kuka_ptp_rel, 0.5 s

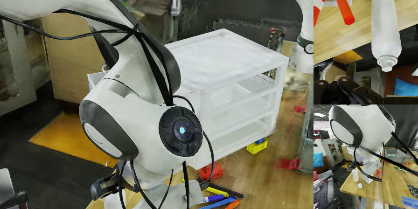R joints 17 7 -44 -141 40 115 -152, 389 -74 189, -5 59 -80, -100 -9 -1, 83. Camera 188 -630 760, 39 75 -53, 89 -46 0

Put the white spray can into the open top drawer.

PTP_REL {A1 0.61, A2 4.93, A3 4.20, A4 -1.82, A5 8.02, A6 4.24, A7 -4.44}
